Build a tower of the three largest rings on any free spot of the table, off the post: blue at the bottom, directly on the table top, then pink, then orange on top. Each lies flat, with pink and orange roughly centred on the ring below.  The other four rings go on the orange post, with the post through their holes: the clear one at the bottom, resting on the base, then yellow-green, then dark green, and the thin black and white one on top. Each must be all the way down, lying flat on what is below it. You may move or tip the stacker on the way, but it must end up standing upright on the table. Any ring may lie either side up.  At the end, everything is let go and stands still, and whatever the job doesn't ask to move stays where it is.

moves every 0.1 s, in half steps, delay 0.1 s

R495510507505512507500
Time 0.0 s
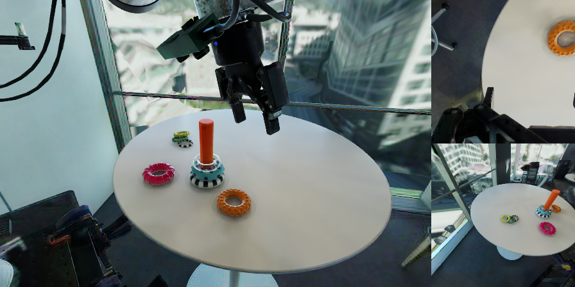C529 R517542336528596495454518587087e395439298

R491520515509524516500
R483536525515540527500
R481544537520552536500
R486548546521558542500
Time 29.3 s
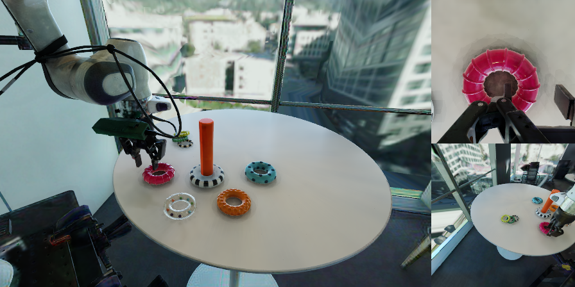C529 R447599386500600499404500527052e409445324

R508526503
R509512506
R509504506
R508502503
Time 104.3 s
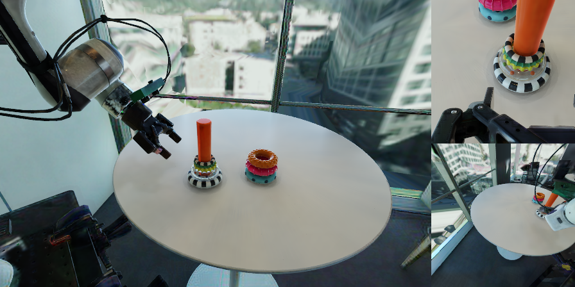C529 R472582386573568488483500401088e406444325

R501504504
R501504504
R501504504
R501502504
R501502504
R501502504
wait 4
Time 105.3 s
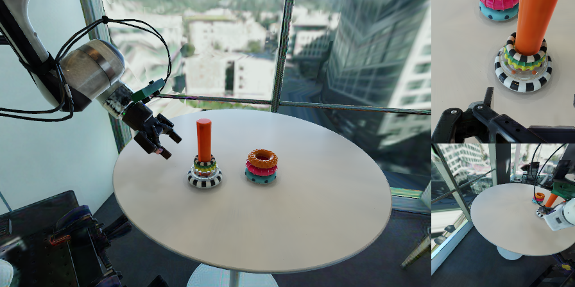C529 R472583387572568488484500401088e406444325

done
